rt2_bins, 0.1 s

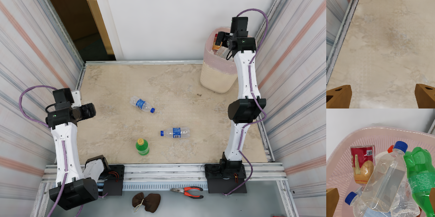R 566 -339 355, 80 -22 -56, -28 -96 -1, 92. L 231 377 238, 54 17 -83, 30 -95 0, 63. Camera -166 0 962, 49 0 -87, -1 -100 -1

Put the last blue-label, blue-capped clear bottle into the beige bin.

0 115 131 137 125 130 135 0 128 128 128 128 128 128 79
